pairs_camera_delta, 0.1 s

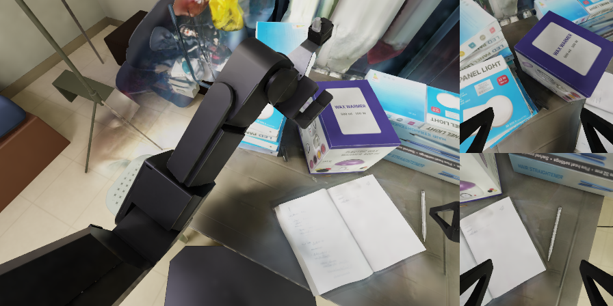R 450 124 391, 10 0 100, 98 15 -10, 99. L 133 -115 411, 55 -3 83, 62 68 -39, 99. Base. Camera 555, -2 -49 -87

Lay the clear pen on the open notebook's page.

R: position x=+0 y=+0 z=+0 rotation rx=-0.1 ry=-0.1 rz=+0.0 grip=-2 | L: position x=+0 y=+0 z=+0 grip=-1 | base forward=+0 left=+0 turn_left=+0.0
